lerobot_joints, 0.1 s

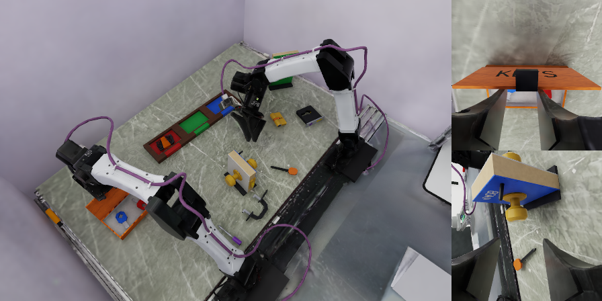R joints 19 116 82 -55 -65 -28, 277 -52 111, -29 86 -42, 58 -20 -79, 57. L joints 12 124 114 -55 3 7, 480 407 119, 42 4 -91, 10 -100 0, 39. Camera -47 446 939, 36 -41 -84, -75 -67 0
{"right_j1.pos": 19.1, "right_j2.pos": 116.2, "right_j3.pos": 81.7, "right_j4.pos": -54.8, "right_j5.pos": -64.8, "right_j6.pos": -27.9, "right_grip.pos": 63, "left_j1.pos": 12.3, "left_j2.pos": 124.3, "left_j3.pos": 113.9, "left_j4.pos": -55.4, "left_j5.pos": 2.9, "left_j6.pos": 6.6, "left_grip.pos": 43}

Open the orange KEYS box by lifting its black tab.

{"right_j1.pos": 19.1, "right_j2.pos": 116.2, "right_j3.pos": 81.7, "right_j4.pos": -54.8, "right_j5.pos": -64.8, "right_j6.pos": -27.9, "right_grip.pos": 63, "left_j1.pos": 11.6, "left_j2.pos": 126.3, "left_j3.pos": 116.7, "left_j4.pos": -56.2, "left_j5.pos": 2.5, "left_j6.pos": 6.5, "left_grip.pos": 43}
